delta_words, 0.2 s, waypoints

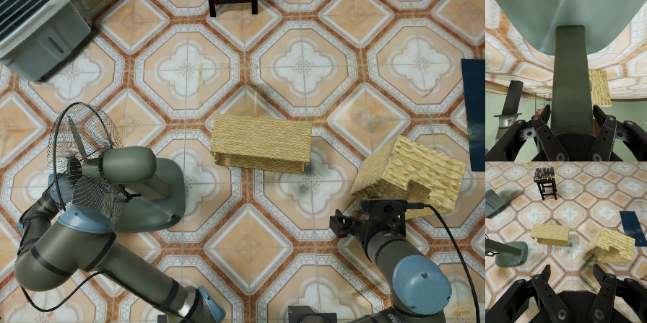R 254 825 73, -2 88 47, 100 1 2, 88. L -438 1337 236, 88 46 8, -9 0 100, 88. Camera 1588, -2 97 24, 100 2 0

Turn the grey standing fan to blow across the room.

L right 20 down 10 away 2 tipaway 0
